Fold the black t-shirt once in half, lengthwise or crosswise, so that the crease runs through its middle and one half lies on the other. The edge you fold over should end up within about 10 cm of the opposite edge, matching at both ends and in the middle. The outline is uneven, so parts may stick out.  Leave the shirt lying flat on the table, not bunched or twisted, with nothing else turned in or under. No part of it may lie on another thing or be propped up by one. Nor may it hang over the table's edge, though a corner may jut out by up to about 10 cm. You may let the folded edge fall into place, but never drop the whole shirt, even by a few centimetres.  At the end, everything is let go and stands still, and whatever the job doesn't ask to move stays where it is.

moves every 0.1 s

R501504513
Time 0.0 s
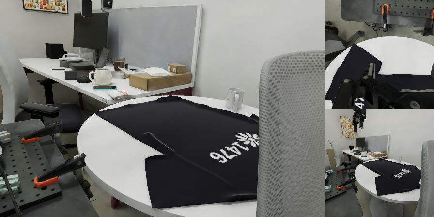C520 R463495368496599484432509573087e365412314

R502509526
R504513540
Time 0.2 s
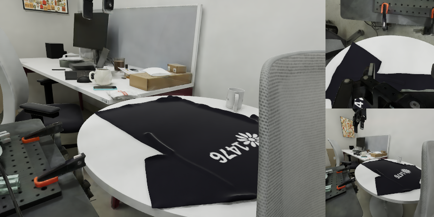C520 R463496371497599484432510572087e367411315

R505516549
R506516553
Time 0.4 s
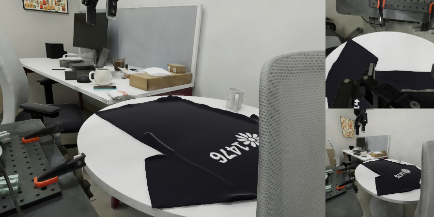C520 R464499377497599484431510572087e370409317

R506510540
R506510541
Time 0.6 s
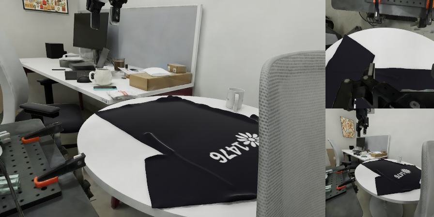C520 R464501383497598483431510572087e374407320

R507510543502502501500
R506512549502502500500
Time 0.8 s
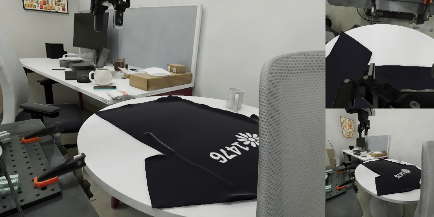C520 R465503388497599484431510572087e378405323

R505509540
R504511541502502501494
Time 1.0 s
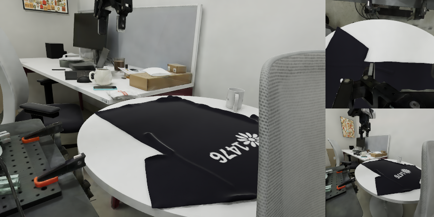C520 R466505393497599484431510572087e382404326

R505512544502503501494
R506514550502503500495
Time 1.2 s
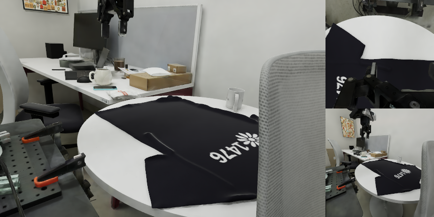C520 R466507398497599485431509572081e385403329

R504510540
R504512542502502501500
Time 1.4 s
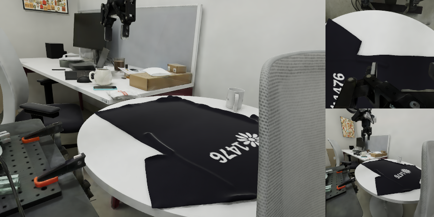C520 R467509404498599485431509572081e389402333

R505513544502502501500
R506515549503502501500
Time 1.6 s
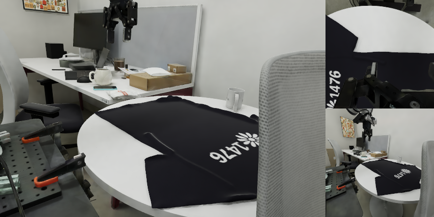C520 R467511409498599486431509572081e392401336

R504511540502502501500
R504513542502502501492
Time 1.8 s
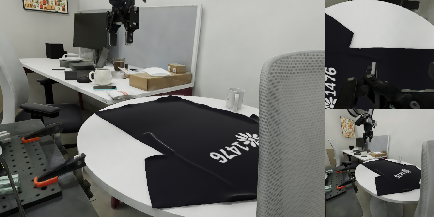C520 R468513414498599486431508572080e396401339

R504514544503503501492
R505516550503503500495
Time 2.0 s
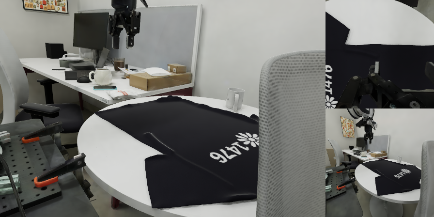C520 R469515420498599487431508572073e399401343

R503512540503502500500
R504514541502502501495
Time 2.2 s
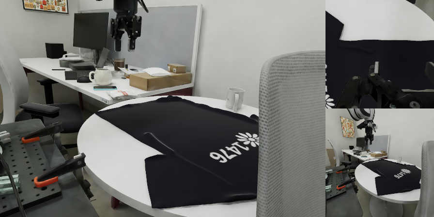C520 R469518425498599488431507572073e403401346

R505515543503502500495
R506517548503502500500
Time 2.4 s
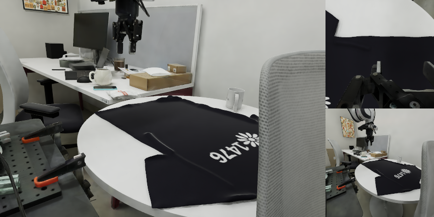C520 R470520430498599489431506572068e406402350

R505513539502502500500
R505515540502502500495
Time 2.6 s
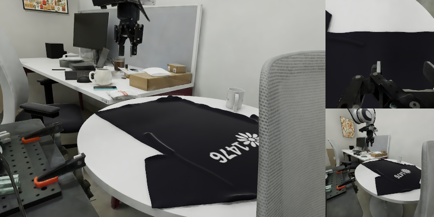C520 R470522436497600491431505573067e409403353

R507517542502502499495
R508519546503502499500
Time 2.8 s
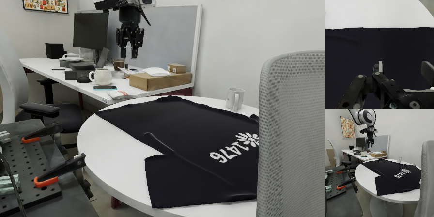C520 R470525441497600492432504573063e413404357

R507515537
R508517538501501499494
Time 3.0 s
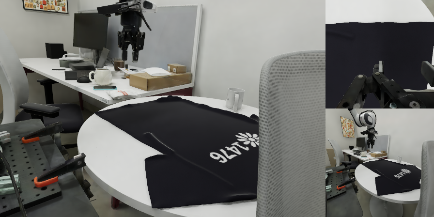C520 R470527446496600493432503573062e416405360

R509518540501501498494
R509520546502501498500
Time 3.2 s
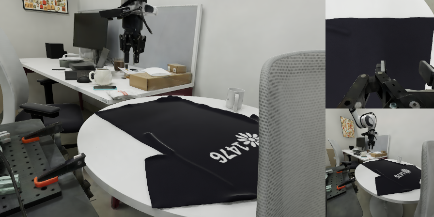C520 R471530451497600494432502573056e419407364

R507515537
R507518538502501498495
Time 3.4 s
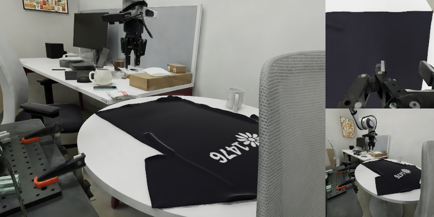C520 R471533456497600495432502573056e422409367

R508519540502501498495
R509522544502502498500
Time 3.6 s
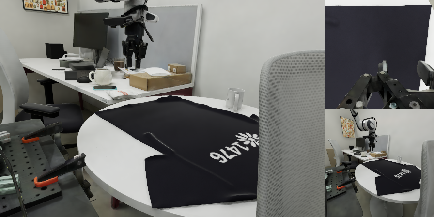C520 R472536461497600496432501573051e424412371

R507517536502502498500
R508520537502501498495
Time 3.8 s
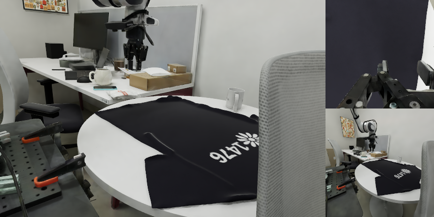C520 R472539466497600497432500573051e427414374

R509522539502501498495
R509524543502501498500
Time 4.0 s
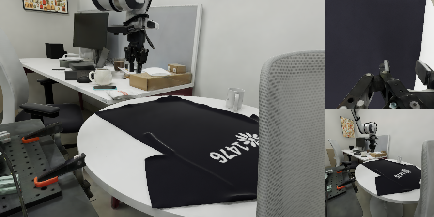C520 R473542470498600498432500573046e429417377

R508519535
R509522536
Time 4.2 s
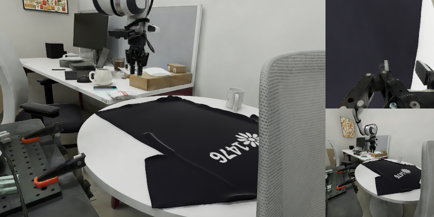C520 R473545475497600499432499573046e431420381

R510524538501502498500
R511527542502502498500
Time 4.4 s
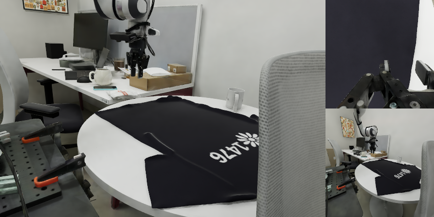C520 R473548480497600499432499573046e433424384

R510522533501502497500
R510525533501501497500
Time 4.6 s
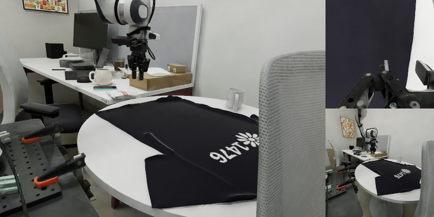C520 R474552484497600500432498573046e435428388

R511526533
R511525533
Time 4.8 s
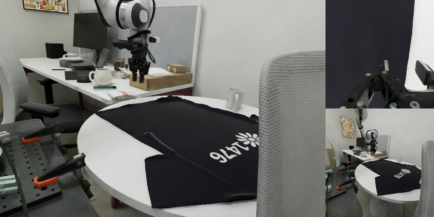C520 R474556488497600500432498573046e436432391

R510524531
R510516523
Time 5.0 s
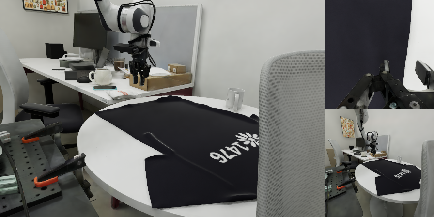C520 R475560492497600500432498573046e437436394

R509514519
R509511516
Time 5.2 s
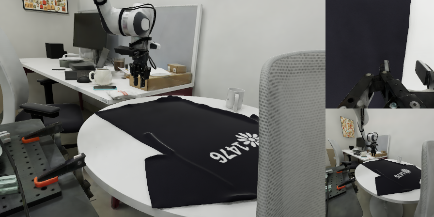C520 R475562494497600501432498573046e437439396

R509510515499502498500
R508509513499502498500
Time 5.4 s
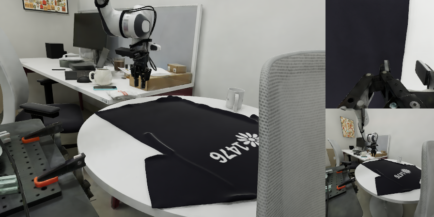C520 R475564496497600501432497573046e438441397

R507508511499502498500
R506507509499501498500
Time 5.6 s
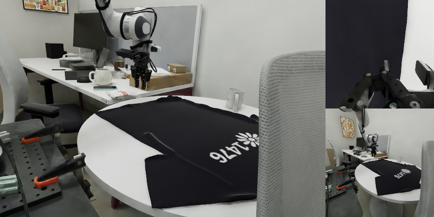C520 R476565497497600502432497573046e438442398

R506506508498501497500
R506506508498501497500
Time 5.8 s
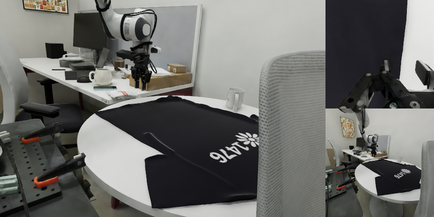C520 R476566498497600502432497573046e438444399

R506505507498501497500
R506503504498501498500
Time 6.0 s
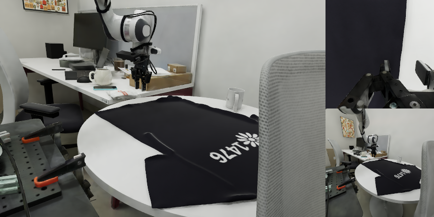C520 R476567499498600502432497573046e438445400

R506500502498502498500
R506499501498502498500
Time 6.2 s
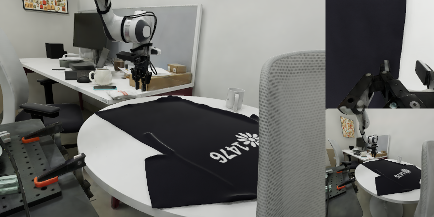C520 R476568500498600502432497573046e439446400

R506498500498501498500
R505497499498501498500
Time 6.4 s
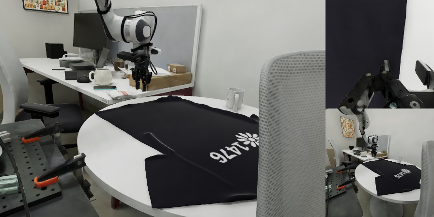C520 R477568500498600502432498573046e438446400

R504498500
R502499500
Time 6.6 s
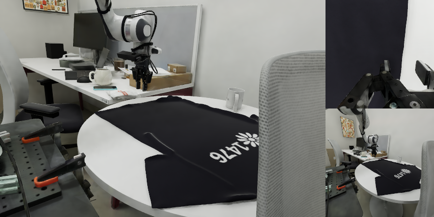C520 R477567500499600501432499574046e438446400

hold
hold
